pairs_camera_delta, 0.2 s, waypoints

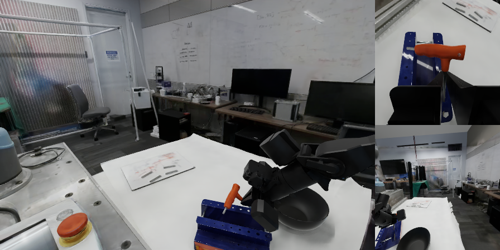R 160 213 507, -55 60 58, 37 -45 82, 3. Camera 490, -2 -94 -34

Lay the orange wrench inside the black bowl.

position x=-11 y=-18 z=-3 rotation rx=+0.9 ry=-1.4 rz=+2.8 grip=-3
